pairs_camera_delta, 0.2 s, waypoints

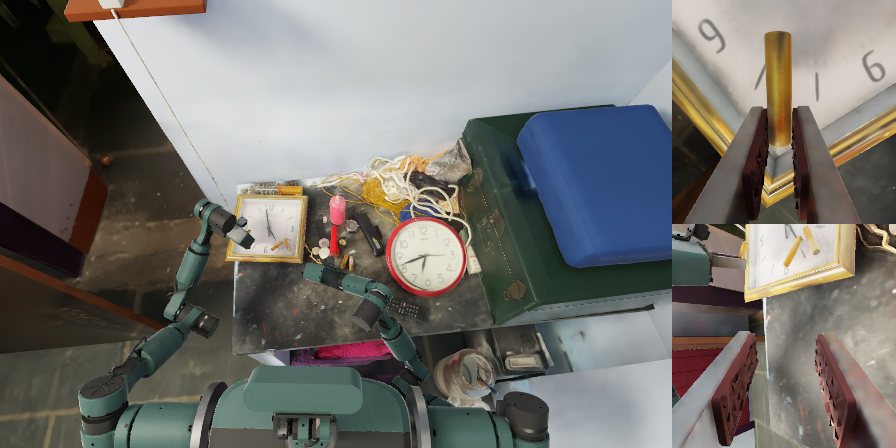R -75 140 1046, -65 -7 75, 70 33 63, 26. L -314 47 1203, 11 31 94, 81 52 -27, 9. Camera 1179, -1 -45 -89

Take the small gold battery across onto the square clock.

R: position x=+0 y=+0 z=+0 grip=+1 | L: position x=+1 y=+6 z=+13 rotation rx=-0.5 ry=+0.0 rz=+0.0 grip=-9
